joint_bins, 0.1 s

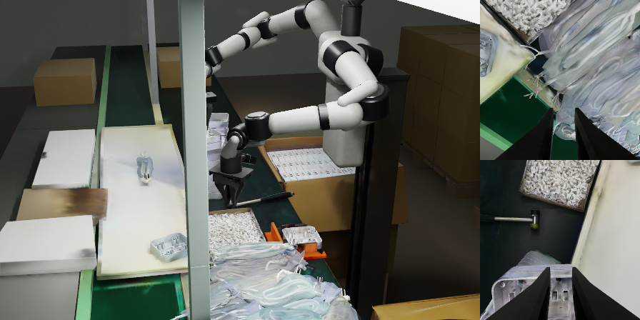R joints -55 56 -58 -108 6 17 -70, 430 -127 293, -9 35 -93, 96 27 1, 19. L joints -18 76 -17 -111 -23 -25 -79, 421 336 242, 0 0 -100, -76 64 0, 19. Camera 679 1745 944, -18 -91 -38, -98 20 0

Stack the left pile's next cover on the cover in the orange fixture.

129 126 131 134 126 124 125 55 128 128 128 128 128 128 128 55
